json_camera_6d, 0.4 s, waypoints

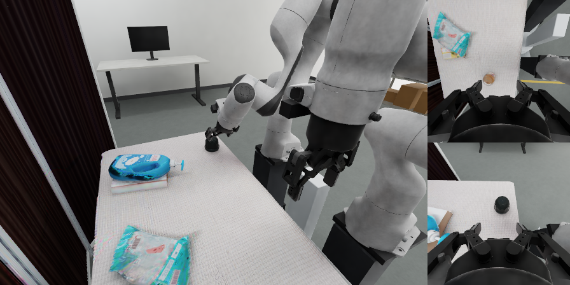R 23 -26 929, -22 40 89, 92 -21 32, 85. L 188 88 391, -1 85 52, 91 -21 36, 85. Camera 598, -1 -86 -51
{"right": {"position": [0.023, -0.026, 0.929], "rotation": [-0.319, -0.892, 0.320, 0.922, -0.213, 0.324], "gripper": 0.085}, "left": {"position": [0.188, 0.088, 0.391], "rotation": [-0.416, -0.476, 0.774, 0.909, -0.206, 0.362], "gripper": 0.085}}

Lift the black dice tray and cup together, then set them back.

{"right": {"position": [0.026, 0.038, 1.007], "rotation": [-0.196, -0.980, -0.046, 0.925, -0.200, 0.322], "gripper": 0.085}, "left": {"position": [0.188, 0.088, 0.391], "rotation": [-0.416, -0.476, 0.774, 0.909, -0.206, 0.362], "gripper": 0.085}}
